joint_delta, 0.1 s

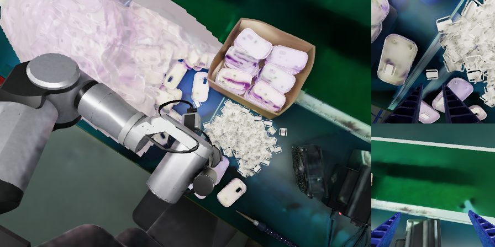R joints 1 -48 -13 -127 -50 60 -85, 442 -322 244, 80 20 -57, 26 -97 2, 103. L joints -49 40 -73 -119 49 86 -39, 198 76 34, 0 0 -100, 65 -76 0, 32. Camera 318 46 754, -10 17 -98, 57 -80 -19

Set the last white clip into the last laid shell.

L509505508499496500475499
